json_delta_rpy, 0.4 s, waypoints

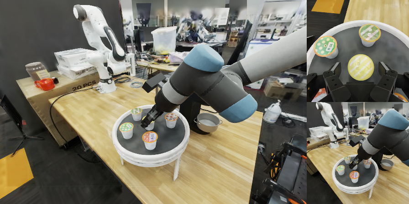R 582 387 240, 54 19 -82, 34 -94 0, 72. Camera 278 600 533, 68 -53 -51, -63 -78 -4

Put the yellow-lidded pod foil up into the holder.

{"arm": {"position": {"x": 3.7, "y": -0.8, "z": -3.1}}}
